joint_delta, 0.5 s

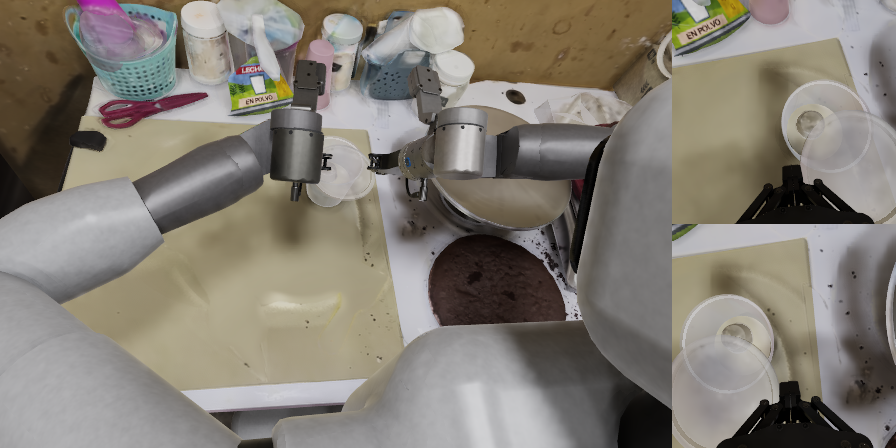R joints 85 27 -102 -102 142 0 -68, 475 -27 140, 51 7 -86, -4 -99 -11, 0. L joints -56 45 69 -110 -117 30 62, 486 105 141, 57 -19 -80, -18 -98 11, 0. Camera 19 206 725, 50 -20 -84, -10 -98 18

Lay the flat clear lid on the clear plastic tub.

R475485536555486558509500 L484477501550502516484500
